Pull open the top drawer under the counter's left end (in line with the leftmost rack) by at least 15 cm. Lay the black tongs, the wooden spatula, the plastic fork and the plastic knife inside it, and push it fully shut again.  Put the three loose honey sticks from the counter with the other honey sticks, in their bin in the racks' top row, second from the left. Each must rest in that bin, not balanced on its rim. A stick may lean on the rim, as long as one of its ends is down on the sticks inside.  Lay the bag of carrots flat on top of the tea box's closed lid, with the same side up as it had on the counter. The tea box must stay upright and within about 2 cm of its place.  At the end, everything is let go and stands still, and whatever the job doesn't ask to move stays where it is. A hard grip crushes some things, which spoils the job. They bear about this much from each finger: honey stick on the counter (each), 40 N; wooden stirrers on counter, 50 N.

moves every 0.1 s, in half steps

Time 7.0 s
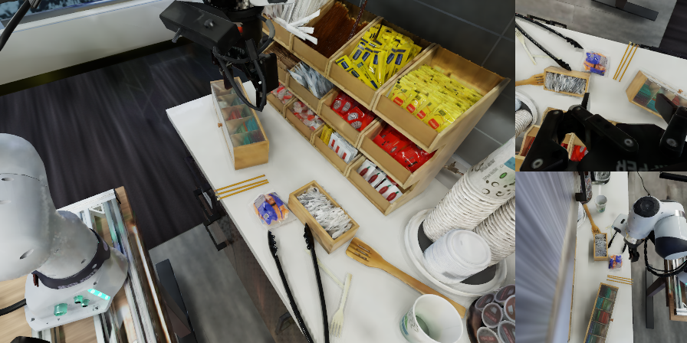C552 R492589363503600495431506572088e389513300

R506526498500482500500
R509552496501466502500
R520596494501438502500
R527628490502420503500
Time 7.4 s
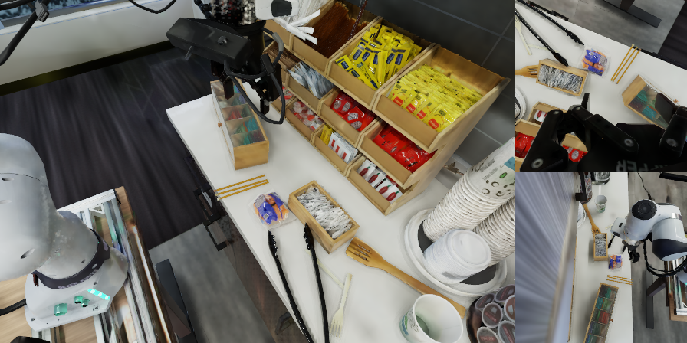C552 R494596362503600496419505559088e391512301

R530648488500406504500
R532656487499400503500
R533656488501398502500
R534654490501396502500
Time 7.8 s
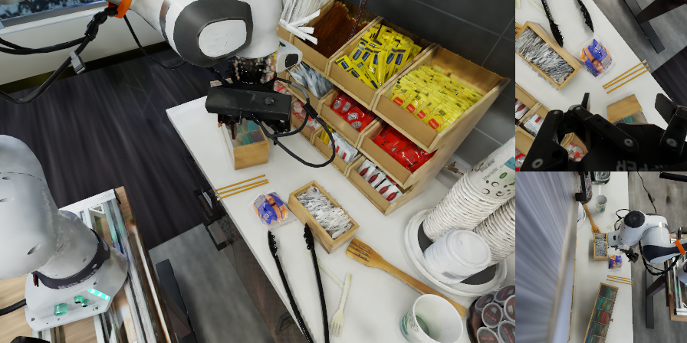C552 R497619361501600499401501514088e401511303

R534652490501396502500
R534652490501396502500
R532654491500410500500
R532656494501426502500
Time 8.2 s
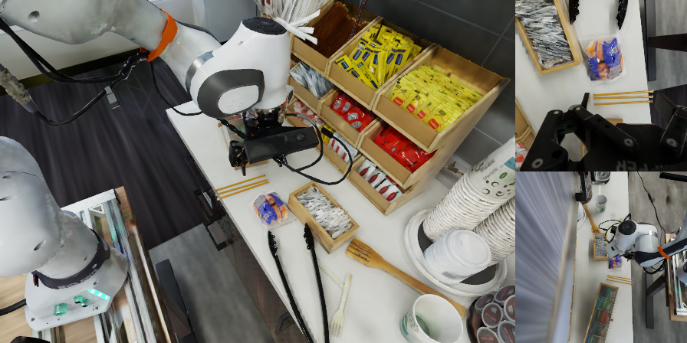C552 R501642358500600499406500466088e414512311

R525648498501452502500
R523638502503474501500
R517612504502488499500
R515588505502494499500
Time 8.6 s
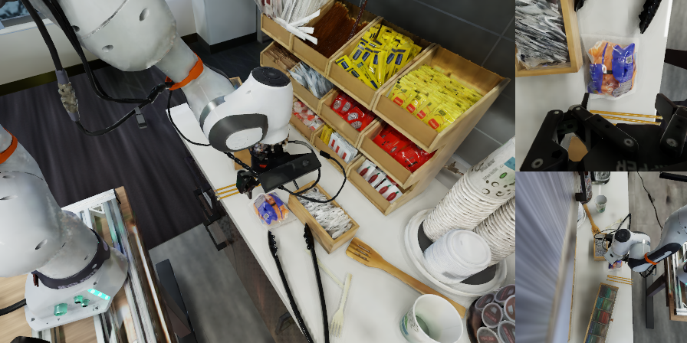C552 R503662357499600499412499453088e427516321

R512550504
R513522509
R514502510
R512492511
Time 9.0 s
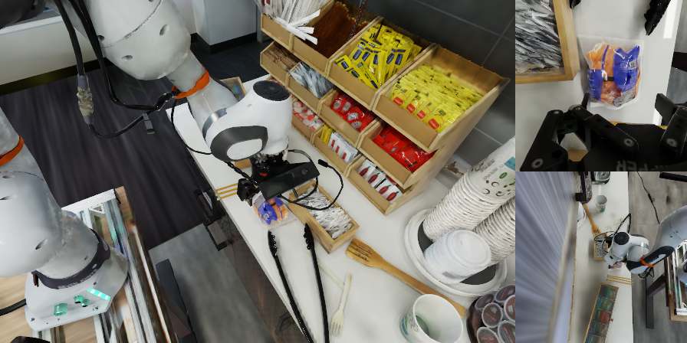C552 R503667357499600498412498452088e431518325

R512492511
R509494511
R507494507
R505496504
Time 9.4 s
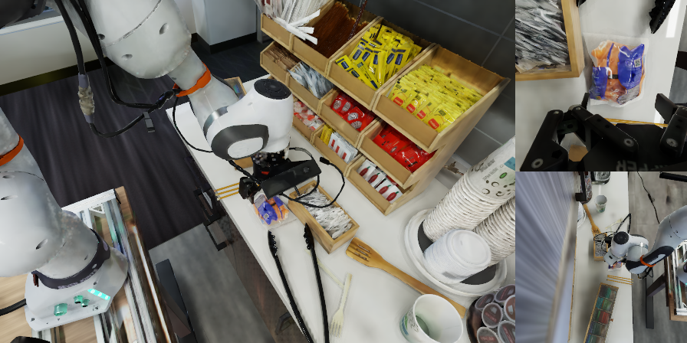C552 R504666358500600500413500451088e431518325

hold
hold
hold
hold
R502520496500496500500
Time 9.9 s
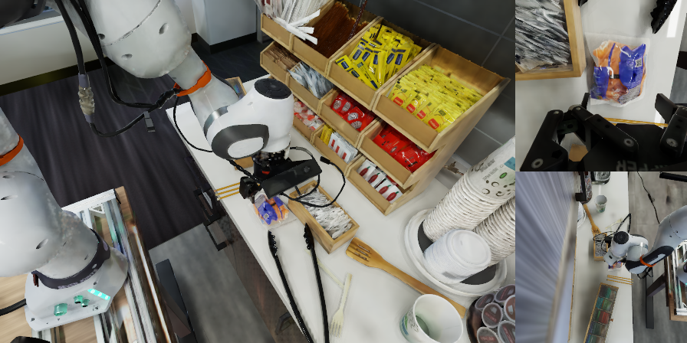C552 R505666358500600500413500451088e431518325

R504540495500490500500
R502560496500492500500
R501576494
R501574497
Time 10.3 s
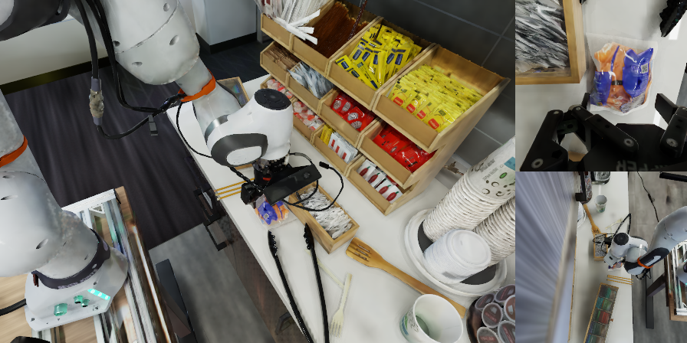C552 R505673358501600500414501448088e434520328

R500568500
R501546502
R504528502
R504514502
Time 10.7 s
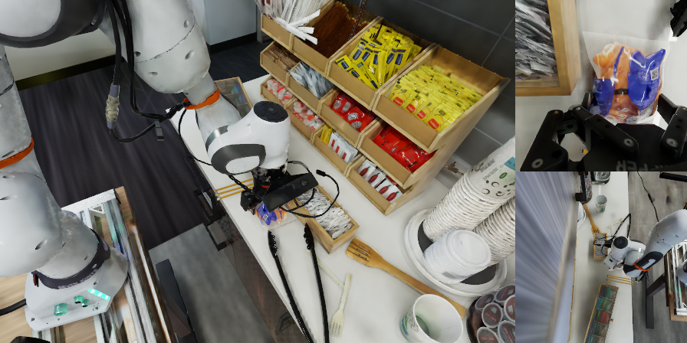C552 R505679357501600499415500448088e439523332

R504506502
R504504502
R502504503
R501506502
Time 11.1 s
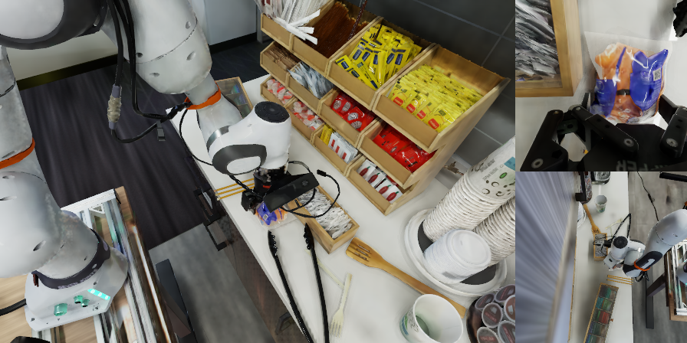C552 R505679358500600500415500448088e439524331

R500504500
R500504500
hold
hold
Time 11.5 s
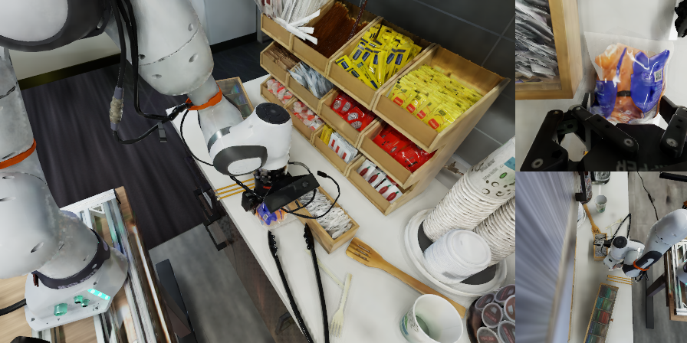C552 R505680358500600500415500448088e440524331

hold
R500500500500500500460
R500500500500500500460
R500500500500500500460
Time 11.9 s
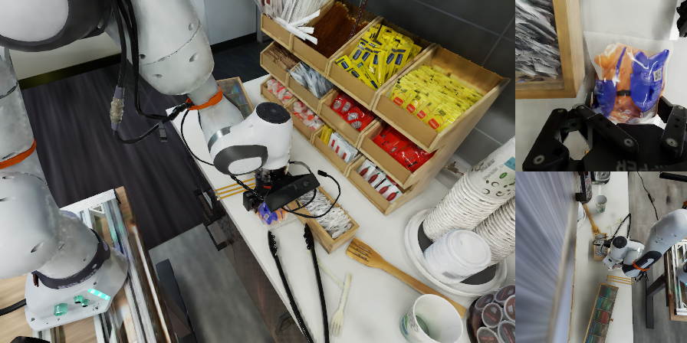C552 R506680358500600500415500448082e440524331

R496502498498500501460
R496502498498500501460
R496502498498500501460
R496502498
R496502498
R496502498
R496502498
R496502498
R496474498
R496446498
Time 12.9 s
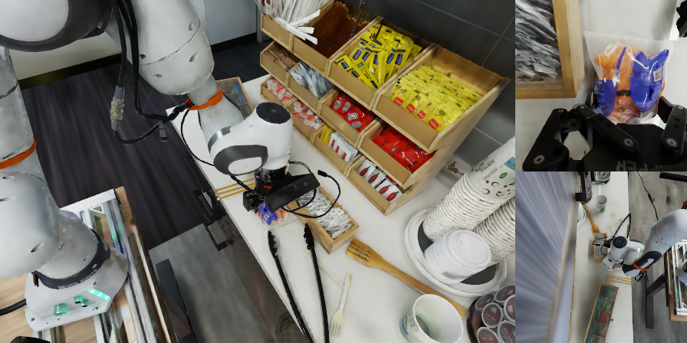C552 R505680358500600500415500448082e439523331

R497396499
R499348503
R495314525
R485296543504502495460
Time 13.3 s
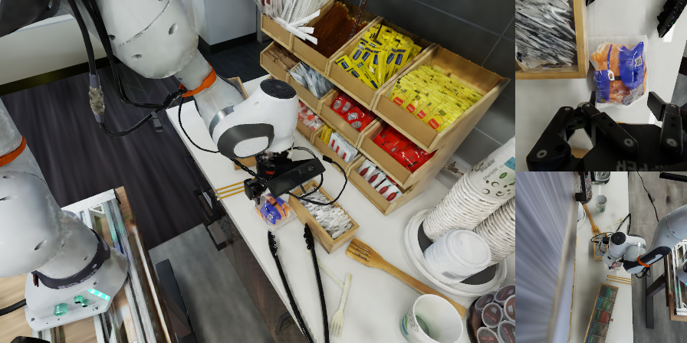C552 R506664359499600498415498447069e431518325

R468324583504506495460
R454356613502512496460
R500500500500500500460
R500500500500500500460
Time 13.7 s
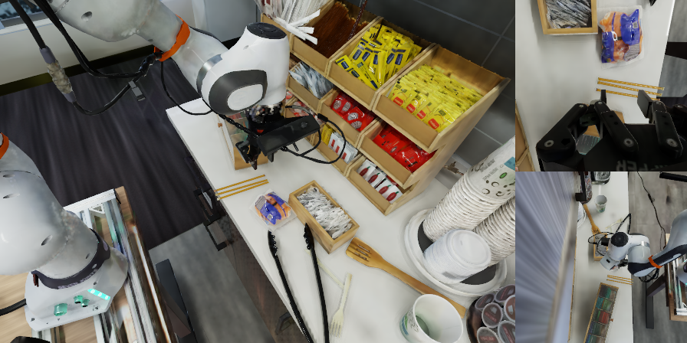C552 R502647370499600500414499448044e420514318

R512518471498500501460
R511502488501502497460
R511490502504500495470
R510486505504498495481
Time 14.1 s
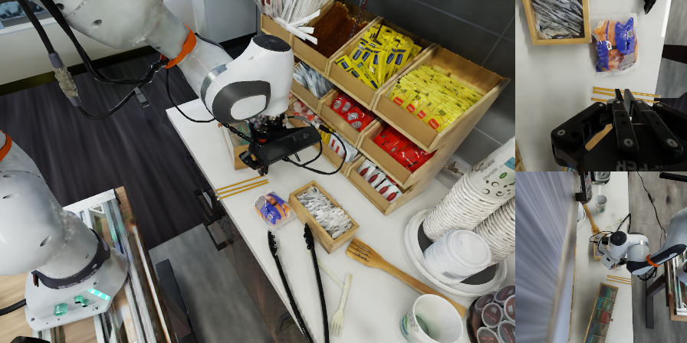C552 R502650367498600498414497449005e422514319

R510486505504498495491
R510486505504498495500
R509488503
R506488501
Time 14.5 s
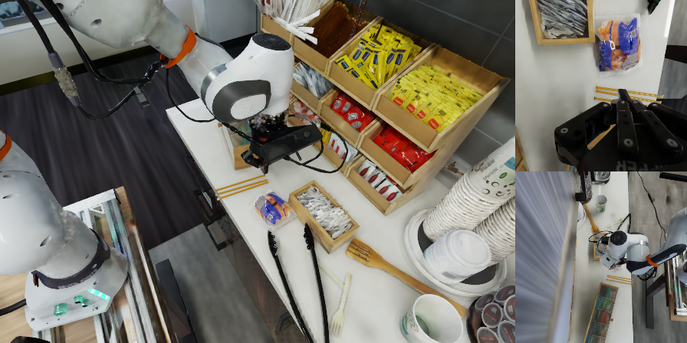C552 R503650367499600499414499449000e422514319

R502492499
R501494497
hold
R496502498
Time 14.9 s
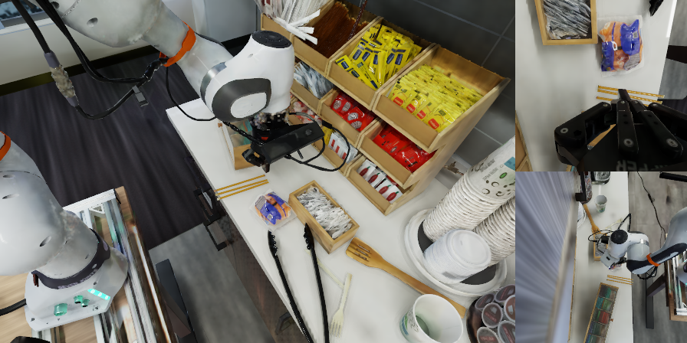C552 R504648367500600500414500449000e421514318

R494502499
R494504499
R494504499
R494502499
hold
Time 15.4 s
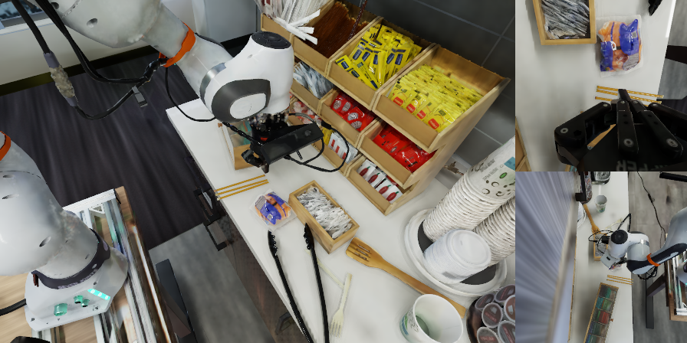C552 R503649367500600500414500448000e421514318

hold
hold
hold
R506508480500492500540
R512516459500482500540
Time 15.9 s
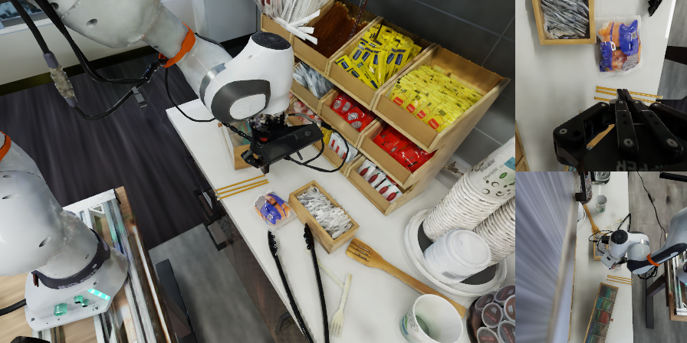C552 R503649366500600500415500447009e421514318

R517544441500474500540
R521570432499468498540
R518590446499476498540
R513602465500486500540
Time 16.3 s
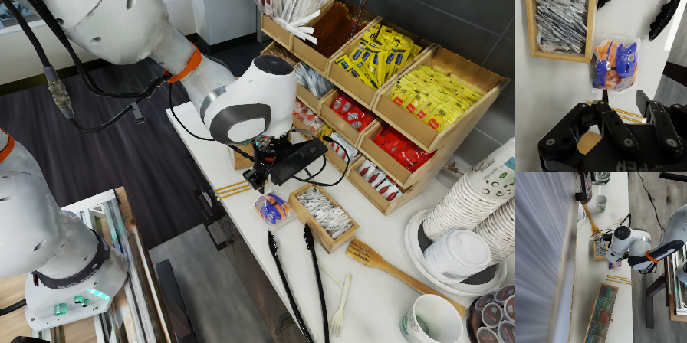C552 R505656357501600500423500436048e424515319

R510592486500494500540
R511578498498498501536
R511552502498498501526
R512532504500500500516
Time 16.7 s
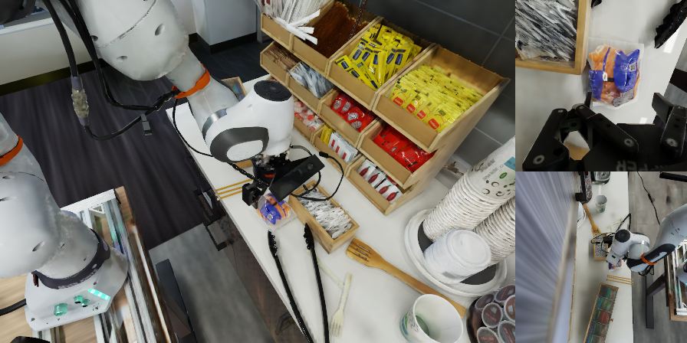C552 R505666355500600499424500435086e430517323

R514518507500500500506
R514510507
R513508509
R513508509
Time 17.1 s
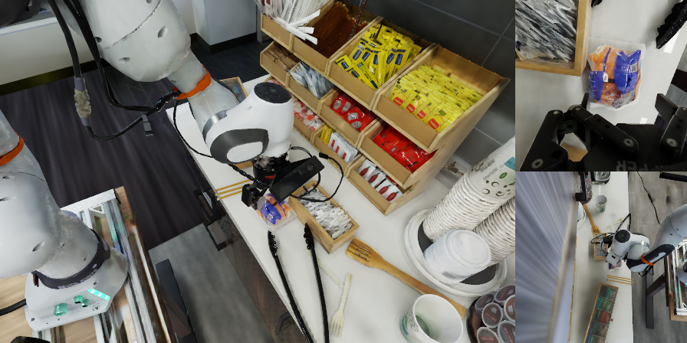C552 R505667355500600500424500435089e431518324

R513510509
R509510506
R506508506
R502504503
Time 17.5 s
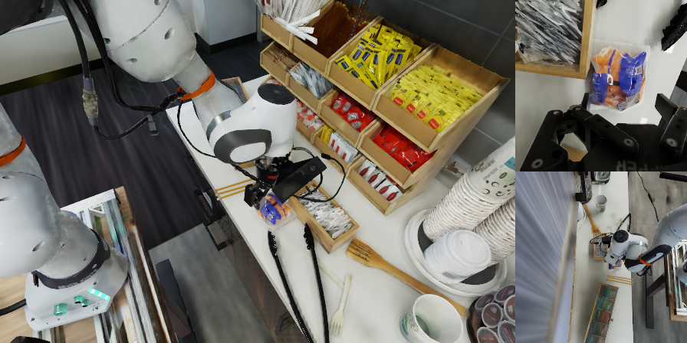C552 R506668356500600499424500435089e432519325

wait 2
R497496499
R499496498
R499496498
R499496498
R499496498
R499496498
R499496498
R499496498
R499496498
R497496499
R497498499
